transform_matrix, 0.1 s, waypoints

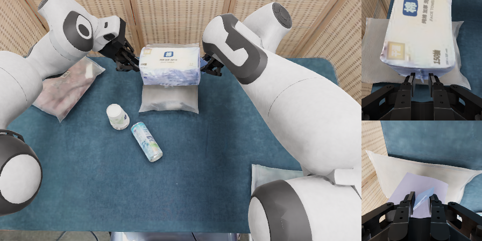R 739 -90 169, 18 45 -87, -97 -7 -24, 22. L 741 154 146, 2 -56 -83, -100 -7 2, 22. Camera 245 -20 862, 37 0 -93, 5 -100 1
right matrix: 0.166 -0.969 0.181 0.739 -0.889 -0.068 0.452 -0.090 -0.426 -0.236 -0.873 0.169; gripper: 0.022
left matrix: 0.074 -0.997 0.023 0.741 -0.824 -0.074 -0.561 0.154 0.561 0.023 -0.827 0.146; gripper: 0.022

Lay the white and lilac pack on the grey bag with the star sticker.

right matrix: 0.157 -0.969 0.193 0.760 -0.898 -0.058 0.437 -0.079 -0.412 -0.242 -0.879 0.138
left matrix: 0.051 -0.998 0.034 0.750 -0.786 -0.061 -0.615 0.147 0.616 0.004 -0.788 0.132
